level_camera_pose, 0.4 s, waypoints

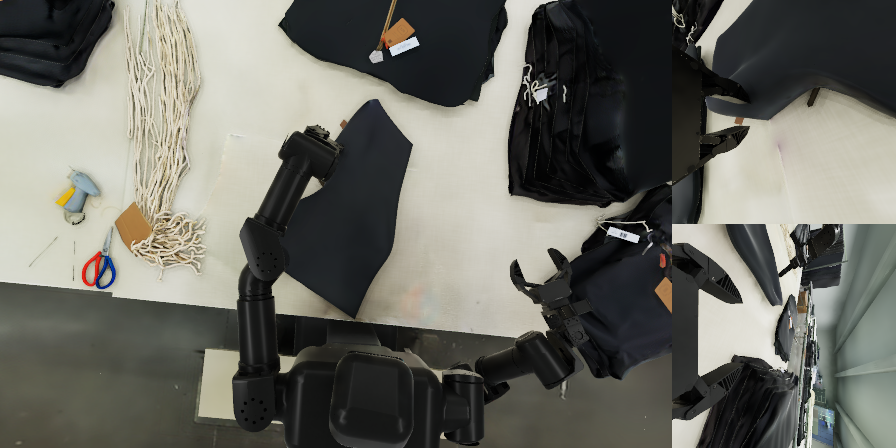R 529 1032 -40, -30 26 92, 95 -2 32, 94. L -4 1173 283, 29 92 27, -82 9 56, 41. Camera 1232, 1 100 3, 100 -1 0
R632758240470526592595498532094 L499793321529592527418509556041

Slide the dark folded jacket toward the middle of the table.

L499797321529592527418509556040
